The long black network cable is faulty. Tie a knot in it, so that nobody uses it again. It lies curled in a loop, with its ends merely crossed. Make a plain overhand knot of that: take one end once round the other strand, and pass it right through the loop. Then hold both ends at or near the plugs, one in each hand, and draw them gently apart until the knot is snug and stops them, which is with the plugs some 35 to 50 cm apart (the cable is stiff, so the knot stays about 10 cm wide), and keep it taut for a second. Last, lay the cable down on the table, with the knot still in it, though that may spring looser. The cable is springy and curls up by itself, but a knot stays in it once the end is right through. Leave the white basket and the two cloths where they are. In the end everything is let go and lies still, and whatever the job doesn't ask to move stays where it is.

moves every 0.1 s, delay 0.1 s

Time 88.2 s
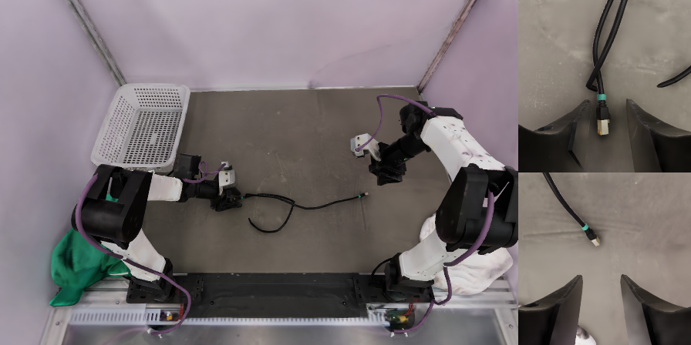C561 R579688346460591504510500599039 L480709339589545509511498401035

hold
hold
L496495499
L493491499
L488482497
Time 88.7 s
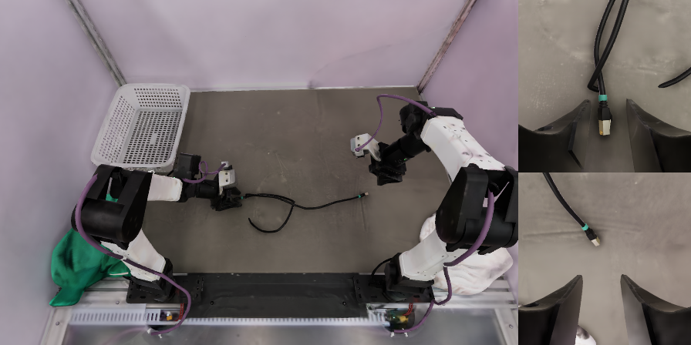C561 R579688346460591504510500599039 L479708339589545510511499401035

L484476496
L484470493497501503500
L487467489495502507500
L489462486492502510500
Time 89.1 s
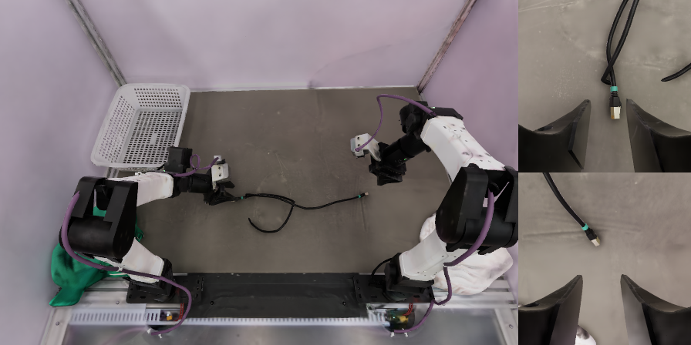C561 R579688346460591504510500599039 L475699341588546513513504401035

L488461484491501513500
L490478482489501511500
L492495480489501508500
L495511479488501505500
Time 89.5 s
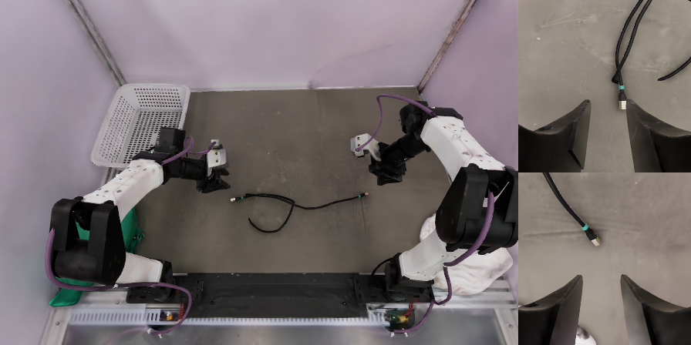C561 R579688346460591504510500599039 L473685343584552514512508401035

L497514483489501504500
L498511487492501503500
L499510489493501502500
L500508492495501501500
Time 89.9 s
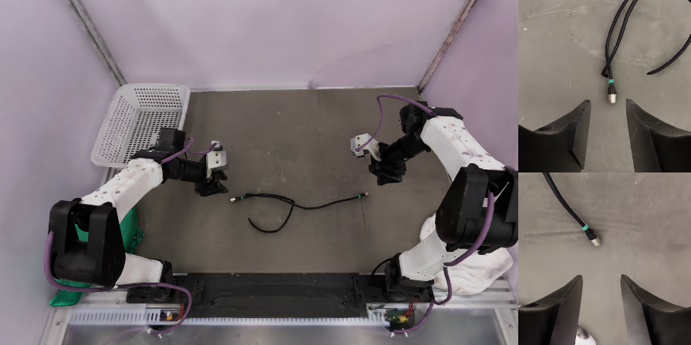C561 R579688346460591504510500599039 L472686340582556511512502401035

L500506495496501501500
L500504497
L500502499
hold
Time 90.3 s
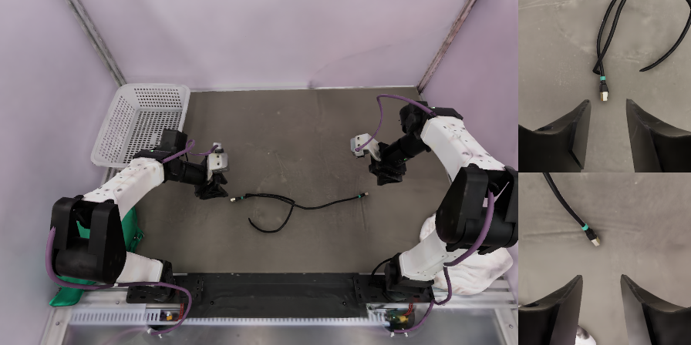C561 R579688346460591504510500599039 L472688338582557508511498401035

L501498502
L501498502
L501498502
L500498502
L500498503
L500498502
L500499502
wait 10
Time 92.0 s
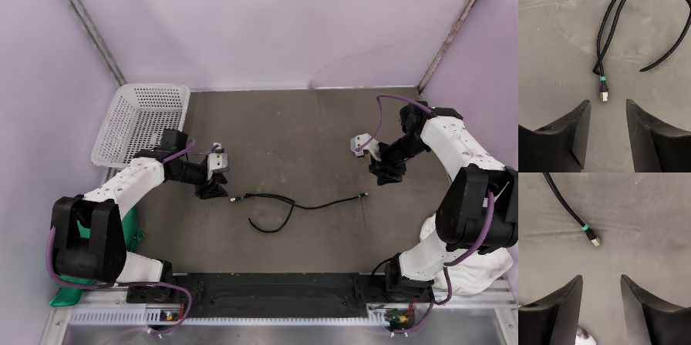C561 R579688346460591504510500599039 L472688338582557508511498401035

hold
hold
hold
hold
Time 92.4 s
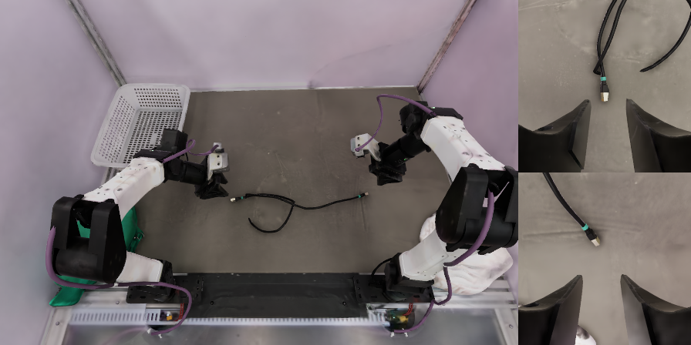C561 R579688346460591504510500599039 L472688338582557508511498401035

done
